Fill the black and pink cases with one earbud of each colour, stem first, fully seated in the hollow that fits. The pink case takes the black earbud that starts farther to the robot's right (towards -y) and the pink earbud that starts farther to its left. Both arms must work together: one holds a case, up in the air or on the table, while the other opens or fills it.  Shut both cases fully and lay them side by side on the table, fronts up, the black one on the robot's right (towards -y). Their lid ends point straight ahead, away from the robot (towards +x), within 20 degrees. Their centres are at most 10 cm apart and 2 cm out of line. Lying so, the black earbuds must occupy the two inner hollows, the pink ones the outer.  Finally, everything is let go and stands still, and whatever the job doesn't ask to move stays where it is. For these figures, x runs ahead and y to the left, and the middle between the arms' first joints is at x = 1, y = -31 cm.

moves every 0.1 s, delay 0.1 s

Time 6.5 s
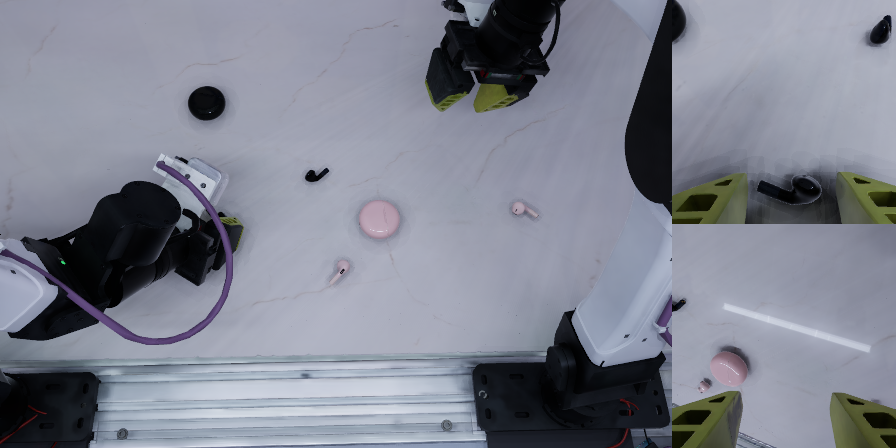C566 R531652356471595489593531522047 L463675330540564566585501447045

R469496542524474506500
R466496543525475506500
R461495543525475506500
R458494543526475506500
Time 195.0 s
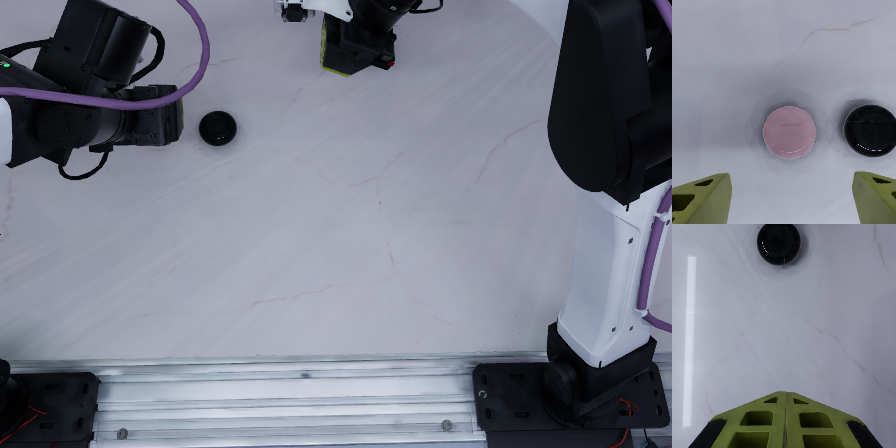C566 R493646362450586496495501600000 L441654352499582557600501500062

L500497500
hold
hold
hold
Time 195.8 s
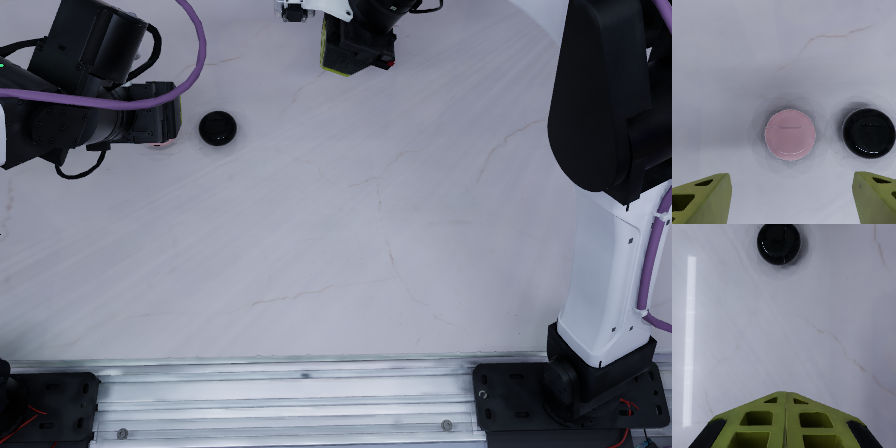C566 R493646362450586496495501600000 L441653352500581558600501500062

hold
hold
hold
hold
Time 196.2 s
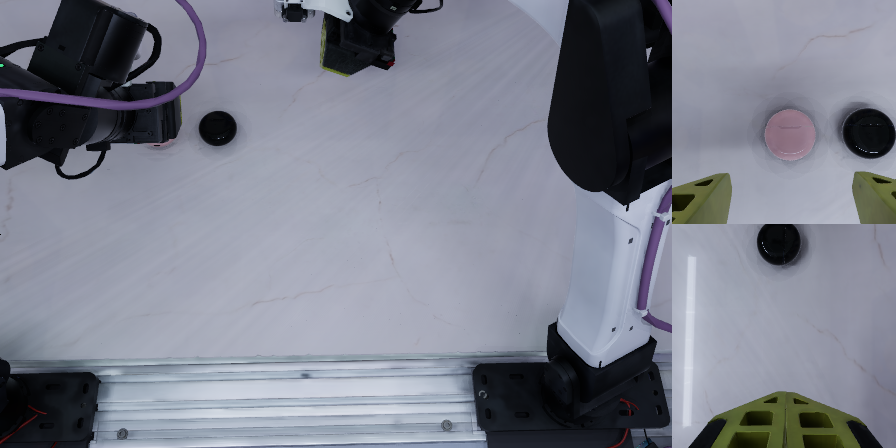C566 R493646362450586496495501600000 L441653352500581558600501500062

hold
hold
hold
hold
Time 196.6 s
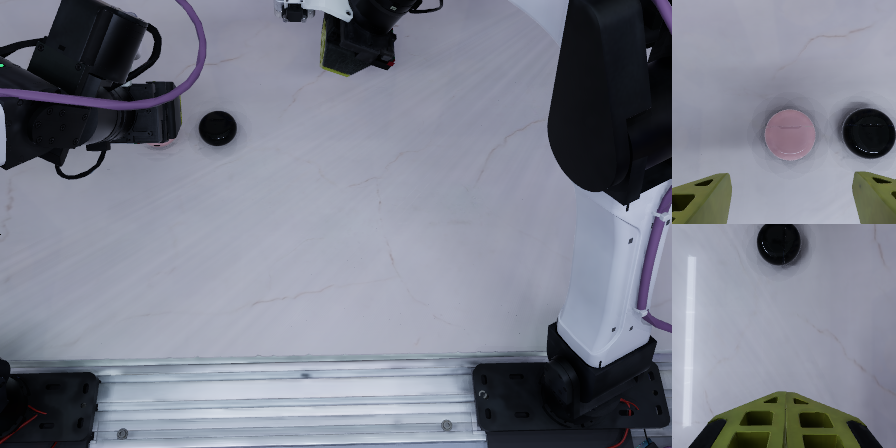C566 R493646362450586496495501600000 L441653352500581558600501500062

done
